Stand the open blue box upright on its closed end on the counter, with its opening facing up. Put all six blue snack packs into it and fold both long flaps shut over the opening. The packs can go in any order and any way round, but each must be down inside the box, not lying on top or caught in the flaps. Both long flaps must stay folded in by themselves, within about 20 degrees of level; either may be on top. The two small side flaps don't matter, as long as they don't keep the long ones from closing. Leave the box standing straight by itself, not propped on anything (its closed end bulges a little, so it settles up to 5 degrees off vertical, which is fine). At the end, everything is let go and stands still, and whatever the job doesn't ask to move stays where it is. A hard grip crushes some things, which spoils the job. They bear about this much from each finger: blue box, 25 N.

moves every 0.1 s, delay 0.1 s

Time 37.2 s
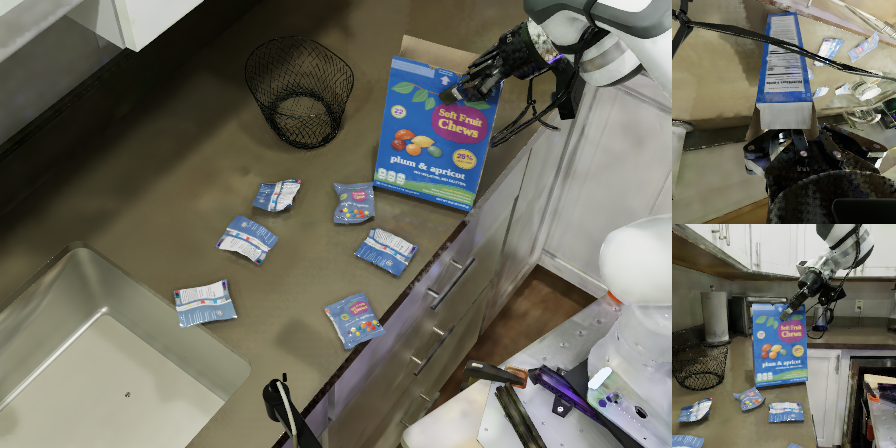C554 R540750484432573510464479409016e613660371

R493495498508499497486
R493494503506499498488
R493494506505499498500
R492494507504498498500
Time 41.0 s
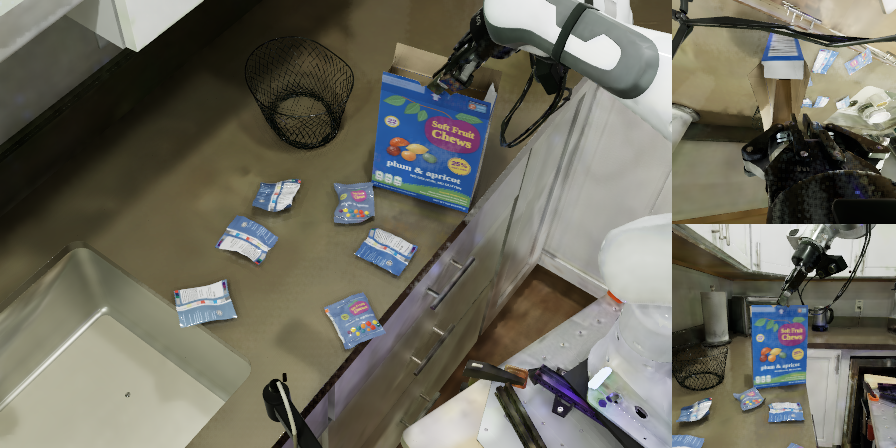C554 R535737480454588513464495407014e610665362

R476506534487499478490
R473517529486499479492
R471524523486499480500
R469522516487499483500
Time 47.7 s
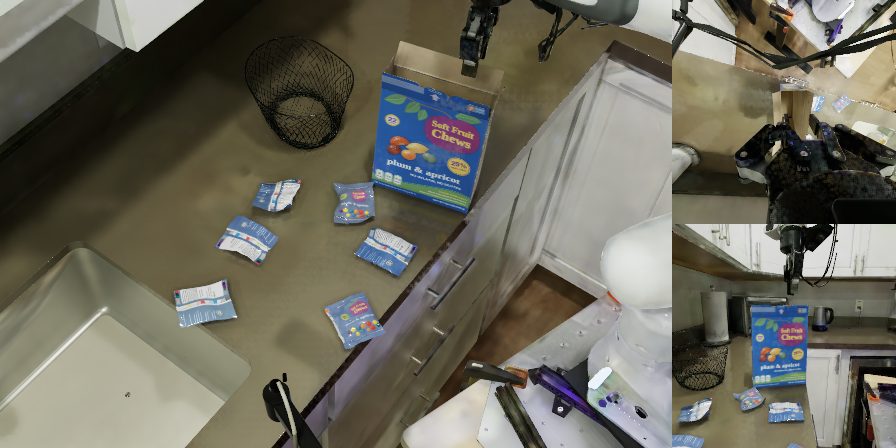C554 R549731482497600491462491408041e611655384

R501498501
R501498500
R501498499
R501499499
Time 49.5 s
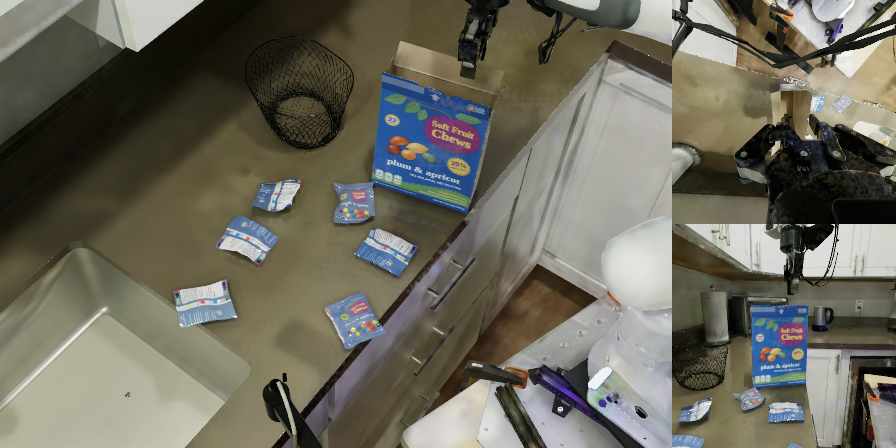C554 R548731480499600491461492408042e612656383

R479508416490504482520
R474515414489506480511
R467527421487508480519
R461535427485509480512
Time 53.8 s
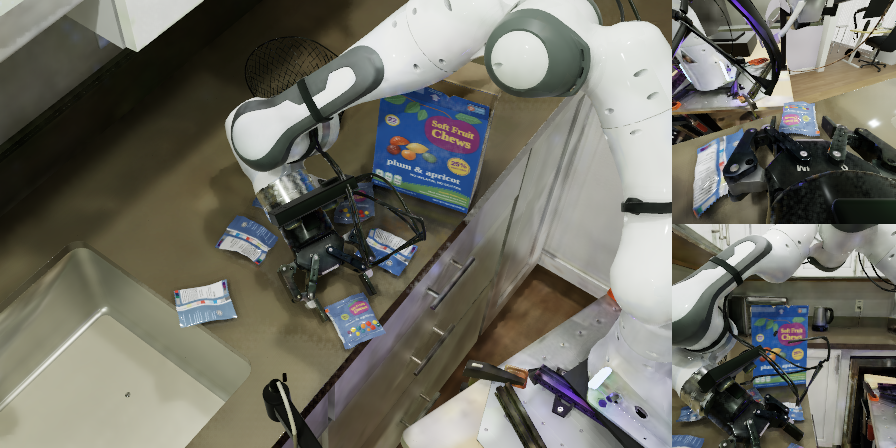C554 R506799420548543423414502448081e564694456

R502512499501499504489
R501511499501499504489
R501510500501499504476
R502509500502499504485
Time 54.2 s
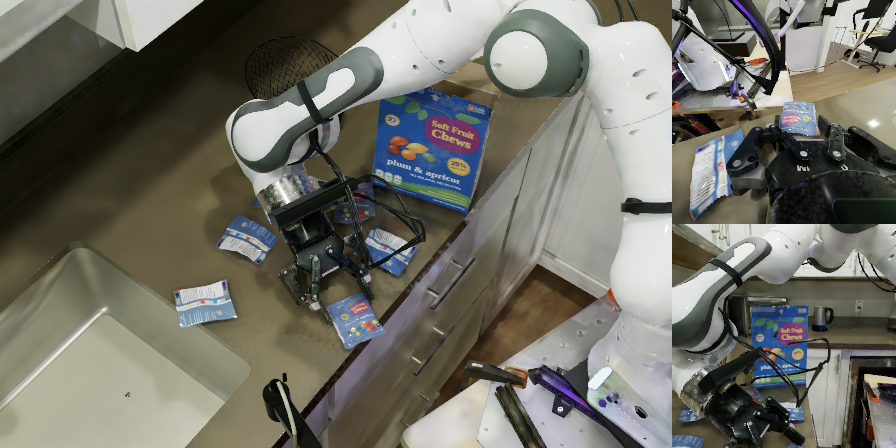C554 R506800420547542423414502449069e564695456

R502508500502499504460
R503508500502499503463
R505491500507502502463
R506475499511504502463
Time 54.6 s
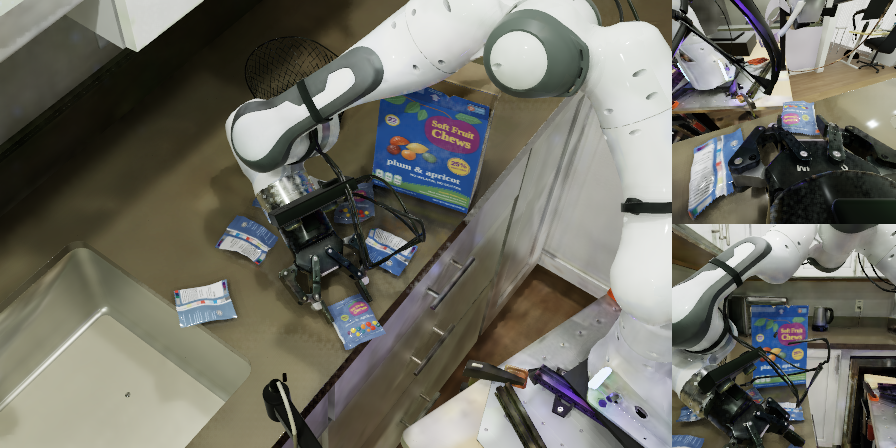C554 R505800420547543423414501449063e564693455

R511448499520510500490
R516421498526515498490
R525404501531518497490
R534398504535519497490
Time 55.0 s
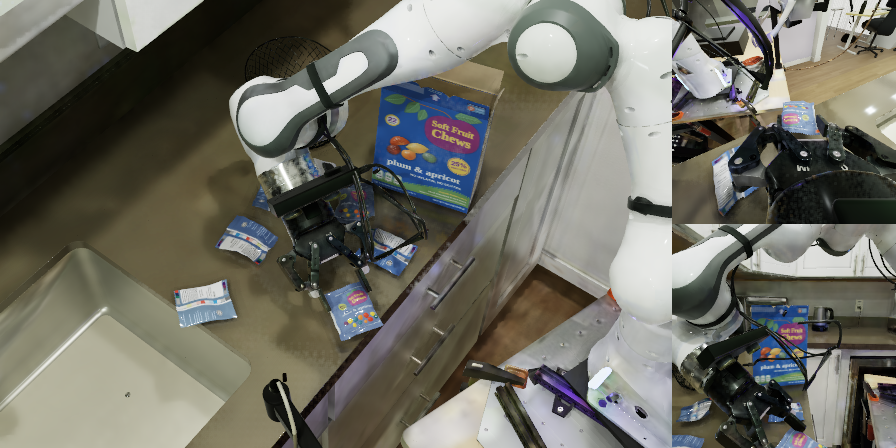C554 R504788420541552425410508456063e571681447

R543402508537520497490
R549406511537521496490
R554410517536521495490
R557414522534522495490
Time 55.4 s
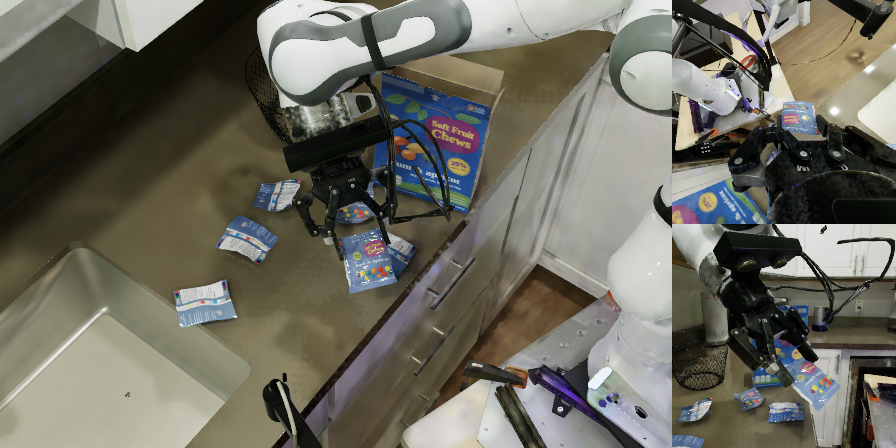C554 R511759423531574440405521477063e589659421

R559422531531522495490
R559429538529521496490
R558440551527520495490
R558449561525518494490
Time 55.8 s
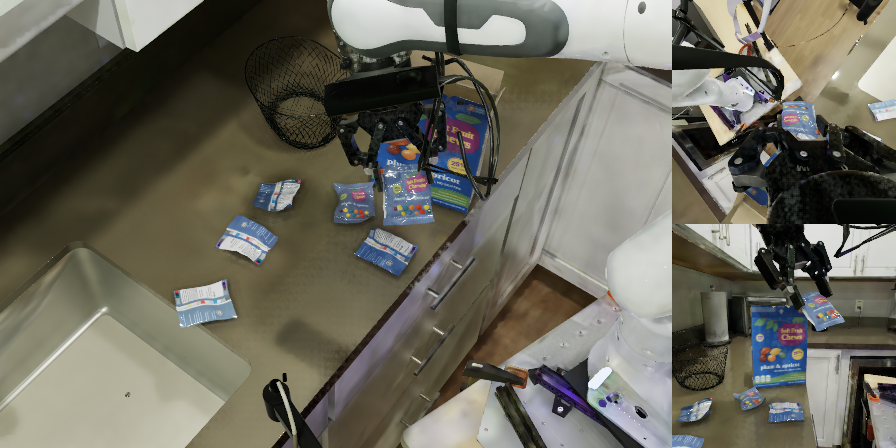C554 R524734433522589460403526504063e604654393

R553461571522516494490
R547469578518514494490
R537479585514512494490
R528487591511509495490
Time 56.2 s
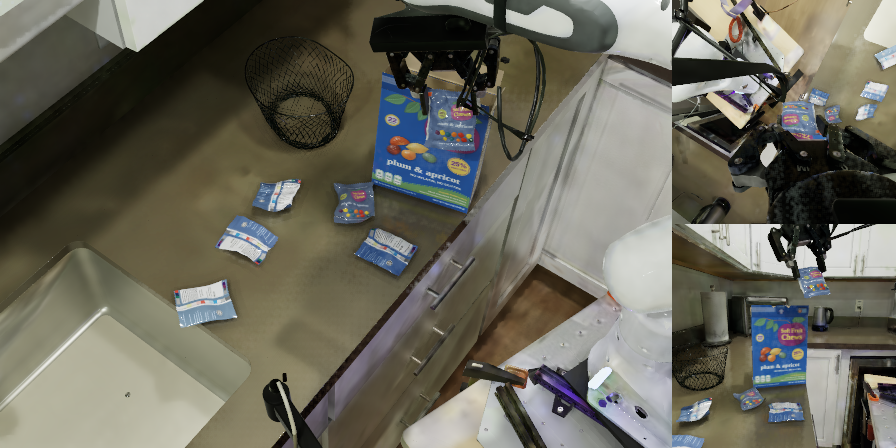C554 R539721454520596478406525524063e608655384

R516496587508506496490
R508502581505503496490
R502505563502501497490
R499504549
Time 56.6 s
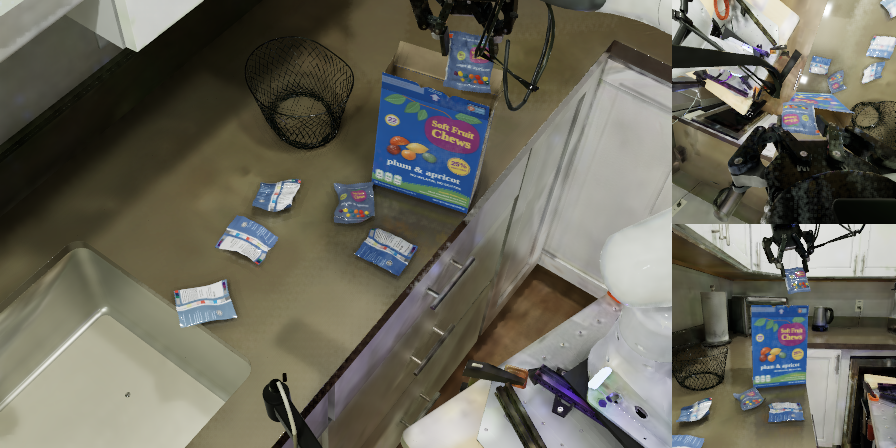C554 R546720477520597485409524534063e605654392

R498501531
R499499519
R500497511
R502497508502499498490
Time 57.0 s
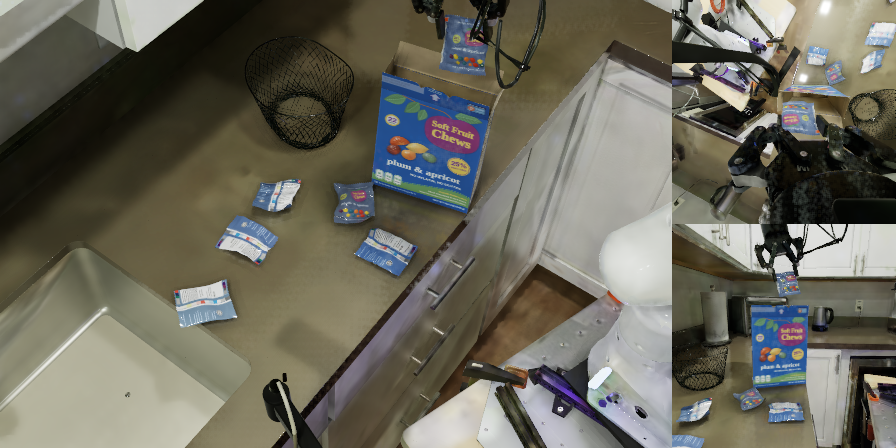C554 R545721485520597485409525535063e603654400

R503498507502499498490
R503499506502499497490
R502499505
R501500504
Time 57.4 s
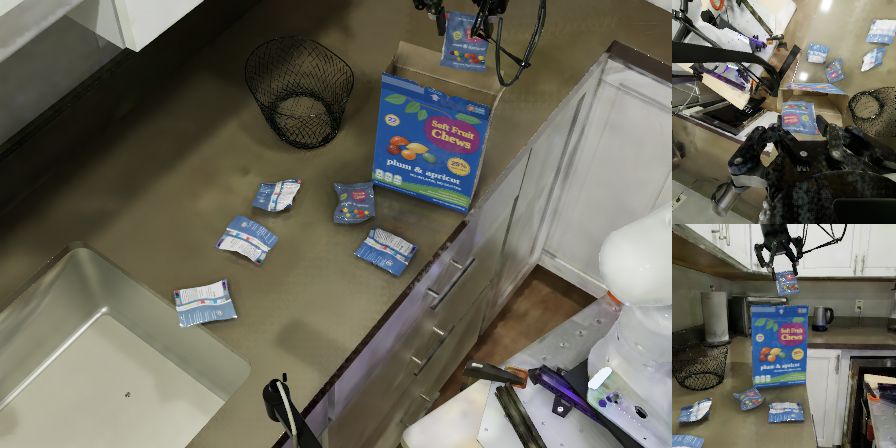C554 R546720486522597486410525535063e603654400

R500500503
hold
hold
hold
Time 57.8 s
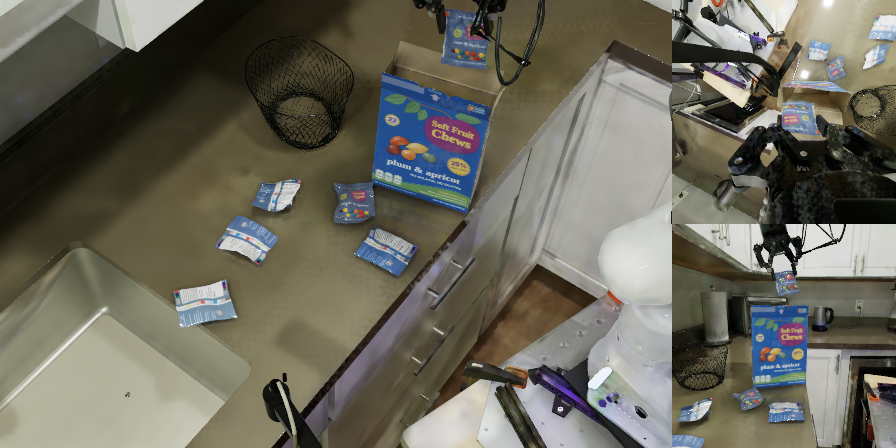C554 R546720487523597487410526534063e602654401

hold
hold
R501500498
R501500498
R501500498
R501500498
R501500498
R501500498
R501500498
R501500498
R501500498
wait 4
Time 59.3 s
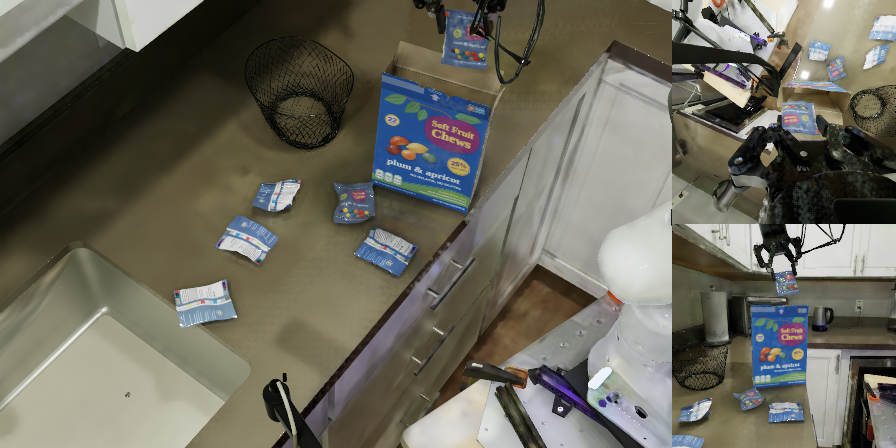C554 R546720487523596486410526534063e602654401

R500509498
R500519497500501501490
R500538495
R498554496500502501490
R496565495501502502490
R494569494501503502490
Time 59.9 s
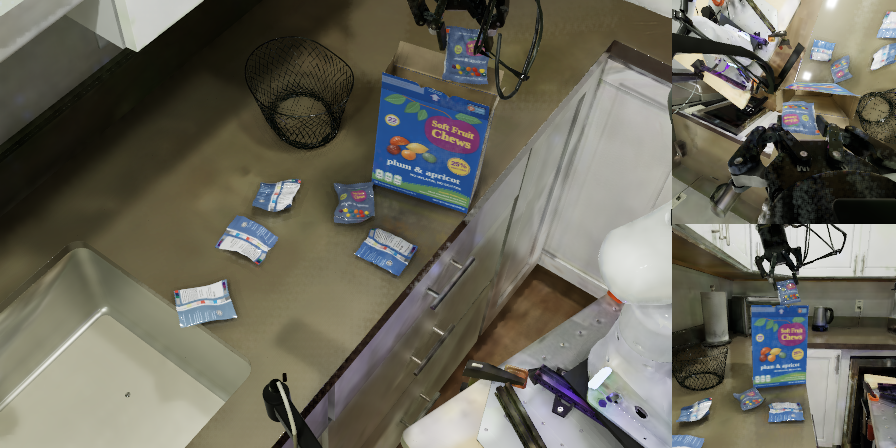C554 R547729486524596485410528533063e602654401

R493570494502503503490
R492570494502503503490
R491570494501503503490
R491569494501503503490
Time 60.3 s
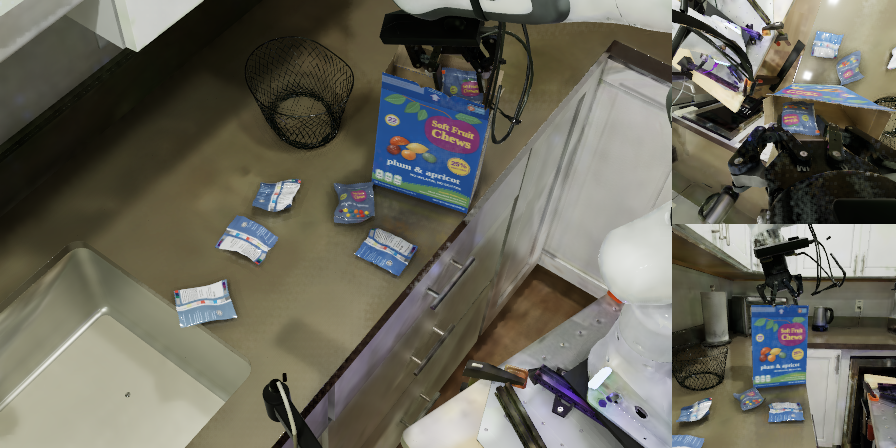C554 R547749484525596485410528533063e601654402

R491563495501503503490
R491556496501503502490
R492542498502503502490
R493531500502503502490
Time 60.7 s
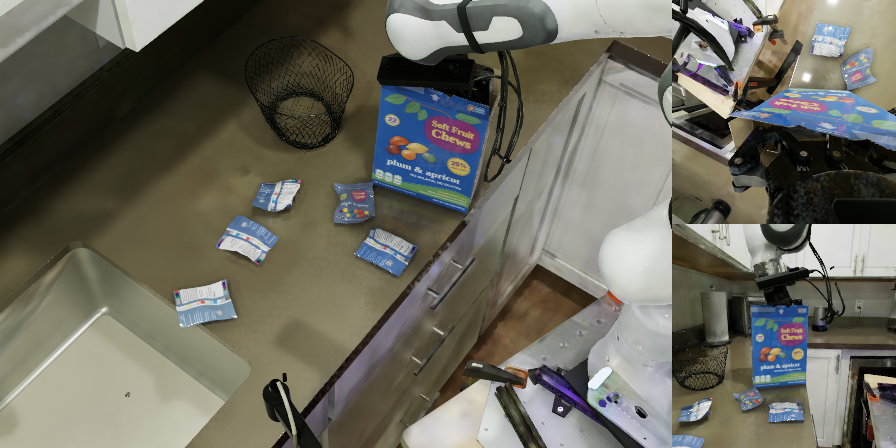C554 R546766482524596484410528533063e600654407

R493519502503503501514
R494511502503502501510
R494507503503502501510
R494505503503502501505
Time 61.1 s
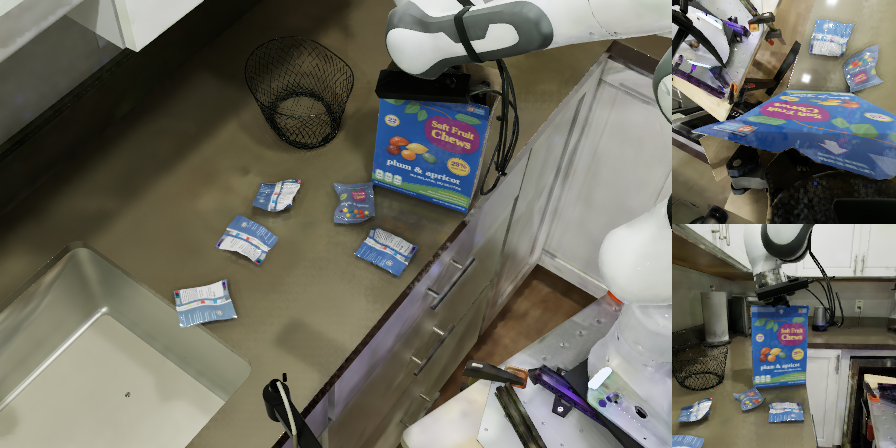C554 R546771482523596484410528534071e600654409

R495505503503502501500
R495505502503502501500
R496505501
R498504501
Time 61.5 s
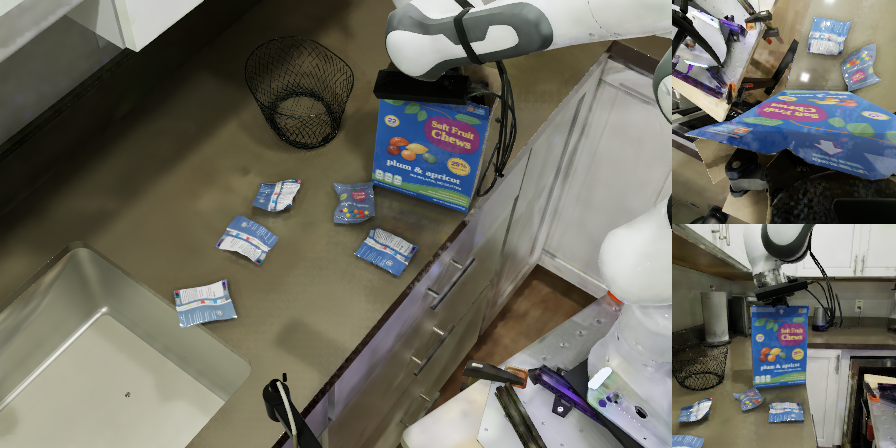C554 R545771482522596485410526535073e600654409

R499502501
hold
hold
hold
